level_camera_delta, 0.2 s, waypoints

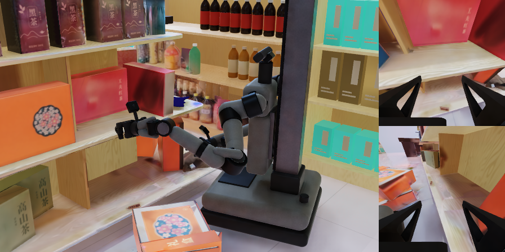R 11 835 1911, -86 19 -46, -47 1 88, 89. L -263 604 1638, -57 25 78, 81 0 59, 89. Base. Camera 1002, 0 34 94, 100 0 0

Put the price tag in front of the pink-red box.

R500500500500500500501 L521522484498506499501 B500500500
